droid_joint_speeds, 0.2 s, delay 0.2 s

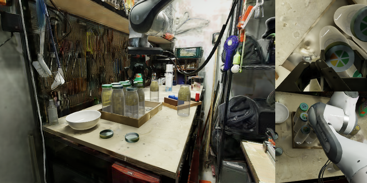R joints 0 13 -9 -106 2 121 41, 616 -91 160, 1 0 -100, 79 62 0, 51. Camera 311 492 262, 46 -87 -19, -88 -47 -1

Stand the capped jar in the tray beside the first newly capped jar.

[0.01, 0.00, -0.01, 0.00, 0.00, 0.00, 0.00, 0.87]
